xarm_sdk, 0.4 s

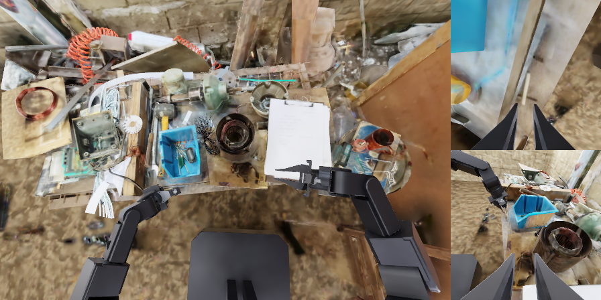R 464 -58 266, 14 91 -38, 98 -8 17, 22. L 405 371 -4, 34 0 -94, -86 -40 -31, 18. Camera 374 99 885, 25 1 -97, 4 -100 0
right.set_servo_cartesian([463.9, -58.2, 266.3, 156.2, -65.5, 107.2])
right.set_gripper_position(187)
left.set_servo_cartesian([404.7, 370.6, -4.4, -161.6, -7.7, -67.3])
left.set_gripper_position(152)

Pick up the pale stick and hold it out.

right.set_servo_cartesian([469.3, -39.4, 266.0, 155.1, -65.0, 112.5])
right.set_gripper_position(192)
left.set_gripper_position(149)
